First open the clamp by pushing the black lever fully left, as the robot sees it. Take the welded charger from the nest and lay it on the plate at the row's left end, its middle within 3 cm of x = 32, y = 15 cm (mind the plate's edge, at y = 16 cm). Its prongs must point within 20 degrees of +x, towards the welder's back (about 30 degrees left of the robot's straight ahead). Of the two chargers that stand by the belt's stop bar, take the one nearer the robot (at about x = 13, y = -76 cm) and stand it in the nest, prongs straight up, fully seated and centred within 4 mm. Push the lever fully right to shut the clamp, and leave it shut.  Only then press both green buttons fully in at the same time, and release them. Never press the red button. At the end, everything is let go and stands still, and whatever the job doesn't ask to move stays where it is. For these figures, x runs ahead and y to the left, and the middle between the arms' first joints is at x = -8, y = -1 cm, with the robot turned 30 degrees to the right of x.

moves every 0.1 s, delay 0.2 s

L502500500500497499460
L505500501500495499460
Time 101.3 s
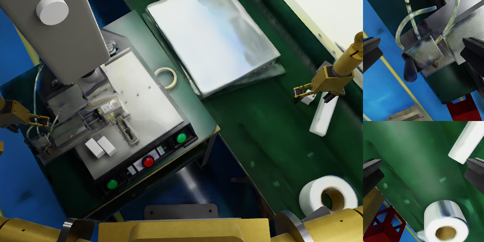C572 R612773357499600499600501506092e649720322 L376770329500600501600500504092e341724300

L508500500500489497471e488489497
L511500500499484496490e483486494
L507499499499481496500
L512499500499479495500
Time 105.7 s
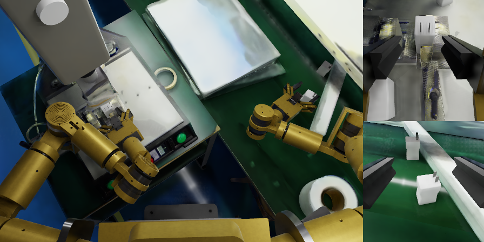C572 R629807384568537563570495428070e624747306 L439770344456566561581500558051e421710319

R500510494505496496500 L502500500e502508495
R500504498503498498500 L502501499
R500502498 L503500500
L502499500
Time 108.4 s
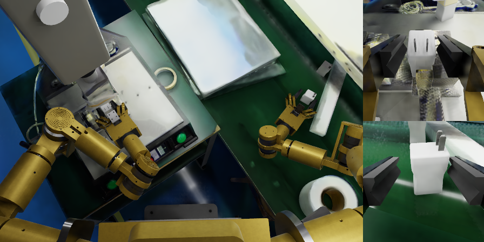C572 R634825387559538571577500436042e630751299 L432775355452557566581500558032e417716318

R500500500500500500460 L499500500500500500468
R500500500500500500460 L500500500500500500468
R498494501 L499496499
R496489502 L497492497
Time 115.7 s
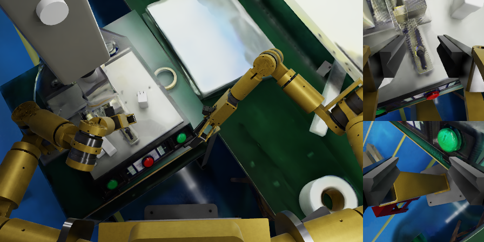C572 R511790326449577462523555580061e615727325 L453771341497590543596490527040e400716322

L525504523520507510500
L521503519517506508500e527505489
L514503512512504505500e516508490
L509504505507503503500
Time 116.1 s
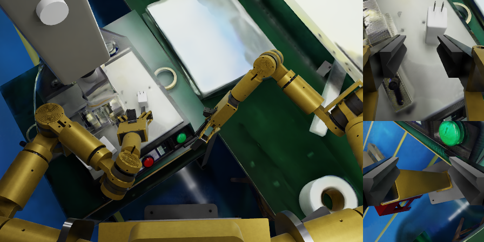C572 R512790326449577461524556580061e615728325 L463772352491573568599498515040e413715320

L504501503503501502500
hold
hold
hold
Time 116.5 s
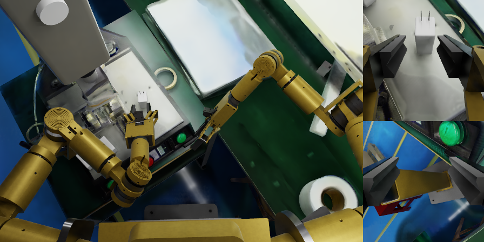C572 R512790326449577461524556580061e615728325 L465773353490568573599500513040e417716318

hold
L500502504502500500516
L500504508503500500516
L499508516507500501510
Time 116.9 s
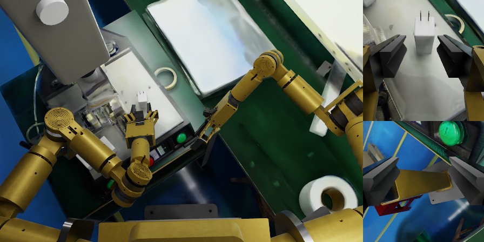C572 R512790326449577461524556580061e615728325 L465773354490567573599500513045e417716318

L498512523510500501500
L497512520507500501500
L497510516504500501500e493510498
L498507512e494509498
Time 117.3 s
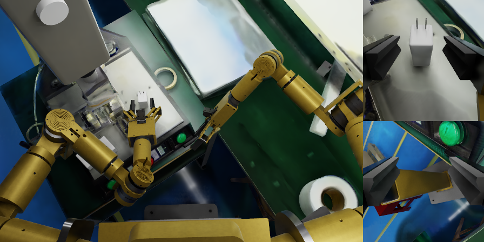C572 R512790326449577461524556579061e615728325 L465777361490559580599500512055e416718318

L497508508
L498504505
L499501502
hold
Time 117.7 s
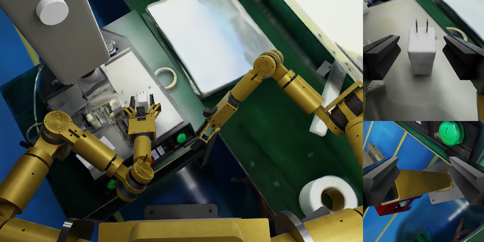C572 R512790326449577461524556579061e615728325 L464779365490558581599500513055e414720317

hold
hold
L499500500500500500460
L500500500500500500460
L500500500500500500460
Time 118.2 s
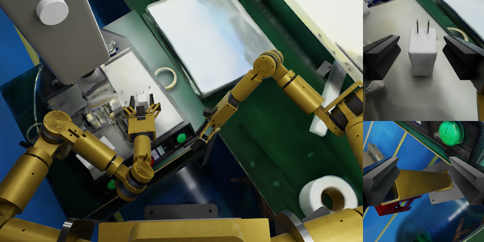C572 R512790326449577461524556579061e615728325 L464779365490558581599500513044e414720317

L500500500500500500468
L500500500500500500468
L500500500500500500468
L499494498499499500490
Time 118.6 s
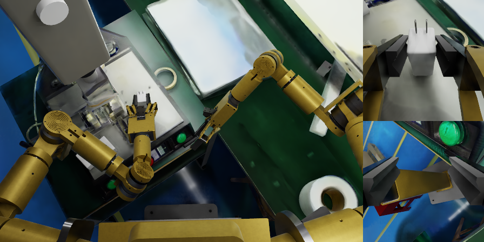C572 R512790326449577461524556579061e615728325 L464779365490558581599500513033e414720317

L499489497498499500490
L497481492495496499490
L492475487493493498490
L486478477492487497490
L477485468491482497490
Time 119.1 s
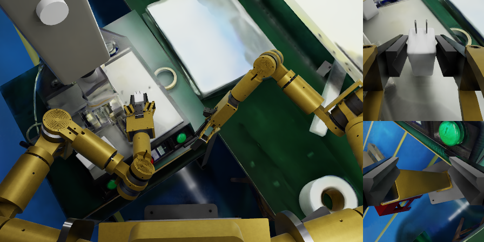C572 R512790326449577461524556579061e615728325 L461774363485562577598501518033e415718318

L473491464490482497490
L470494465491484497490
L468498470492488497490
L467503473493491497490e489507501
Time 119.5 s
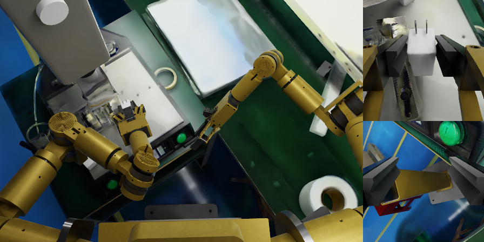C572 R512790326449577461524556579061e615728325 L451767350471572563591500542033e420718316

L468504477494492498490e484494511
L469502482495494499490
L477500494499496500490
L484501502503498502490
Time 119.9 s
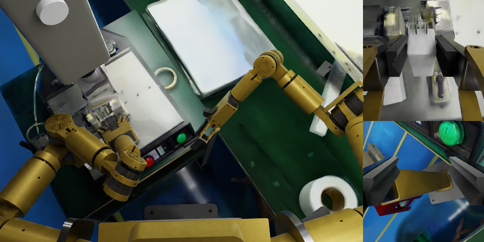C572 R512790326449577461524556579061e615728325 L436769337465579550584502555033e416720316

L487503510508499505490
L488504517512499507490
L487504522514499508490
L485504525514499508490
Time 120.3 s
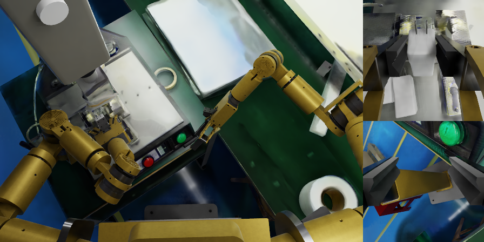C572 R512790326449577461524556579061e615728325 L431769340460573556582502557033e413719318

L487503520510499506490
L489501514506499504490
L495500507503499501490
L498500502e498506498
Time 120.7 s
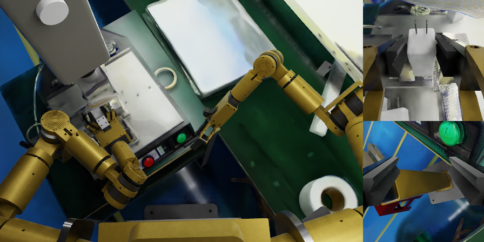C572 R512790326449577461524556579061e615728325 L425771348453558566582501558033e412720317

Le498506497
hold
hold
hold
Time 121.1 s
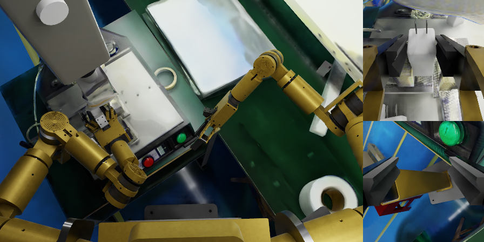C572 R512790326449577461524556579061e615728325 L425771349453558567581500558033e412721317

hold
L502500501498501501490
L503500502497502502490
L506500504
L509500506
L512503508
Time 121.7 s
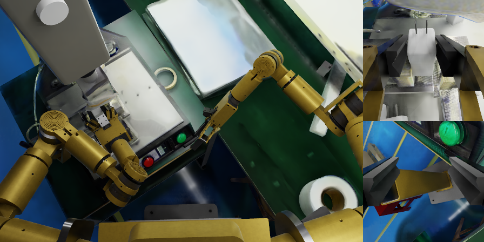C572 R512790326449577461524556579061e615728325 L426771350453559566582502557033e412720318

L512506508
L510508507
L509508506
L506507504
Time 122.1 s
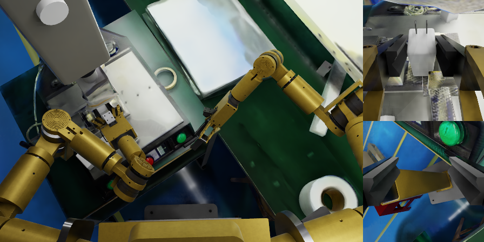C572 R512790326449577461524556579061e615728325 L430773353452559565582503557033e414718318

L504506503
L502503501
hold
hold
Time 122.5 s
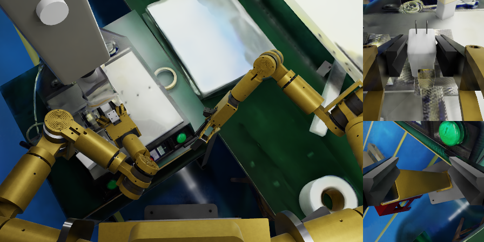C572 R512790326449577461524556579061e615728325 L432775355452558566582503557033e416718318

hold
L501501500500500500520
L501501500500500500520
L501501500500500499518
L500500500500500500505
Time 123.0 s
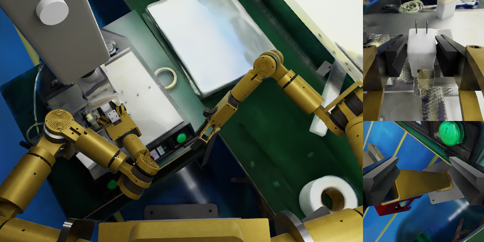C572 R512790326449577461524556579061e615728325 L432776355452558566582503557047e416718317

hold
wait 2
L503497495499500499500
L506494491498499498500
L513489483497499496500
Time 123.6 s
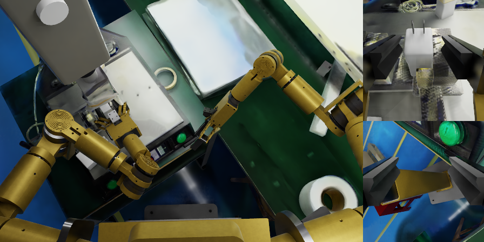C572 R512790326449577461524556579061e615728325 L432775354452558566582503557051e417718317

L518484476496499495500
L517487480496500496500
L513492486498500497500
L506496493
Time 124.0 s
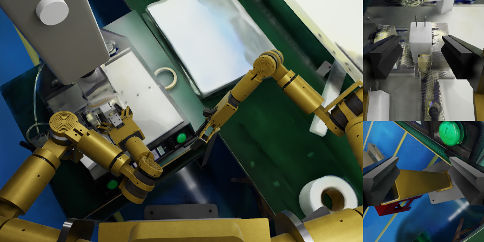C572 R512790326449577461524556579061e615728325 L438770346455564562581501558051e421717316

L503499498
hold
hold
L500500498497500498460
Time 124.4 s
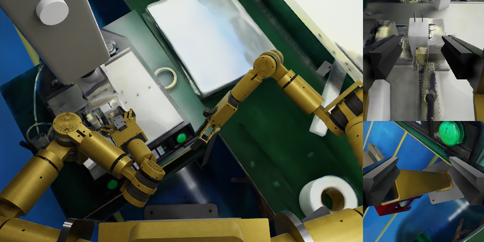C572 R512790326449577461524556579061e615728325 L440769345456565562581500559051e423717315

L500500495495501496460
L499500490490501492460
L499501486485502489480
L499500483481502486500
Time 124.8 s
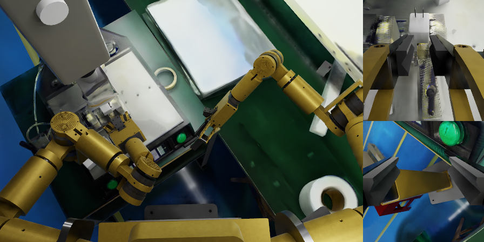C572 R512790326449577461524556579061e615728325 L440770342461573556582500557000e418717317

L498500480478502483500e457491519
L492500477477504484500e446490519
L484498479478506486500
L472501477478510488500
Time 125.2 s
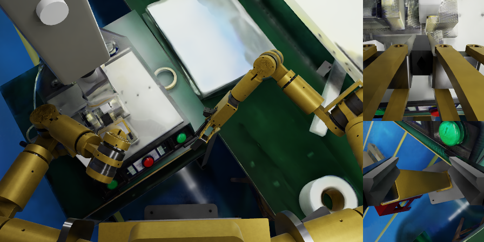C572 R512790326449577461524556579061e615728325 L440770334480592535584498554000e405716321

L461503476479513490500e423505498
L451503483484517492500e416504489
L442503493488520493500
L439504499492522493500
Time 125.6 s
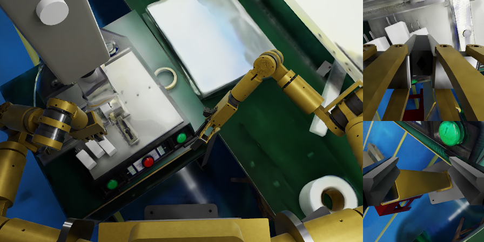C572 R512790326449577461524556579061e615728325 L427771322502600504595496531000e373717319

L437504504496522493500
L435503498499522492500
L435502490500522491500
L437501479502520490500
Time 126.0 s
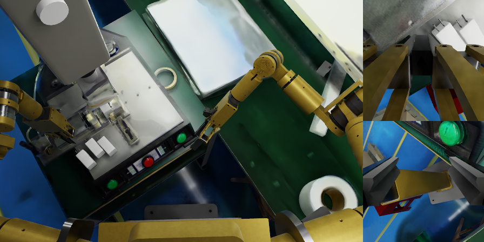C572 R512790326449577461524556579061e615728325 L402772321514599494599485492000e343720303

L439501471504517489500
L442501469504515491500
L445502469502514492500e464491426
L457500483501509495500e483497455
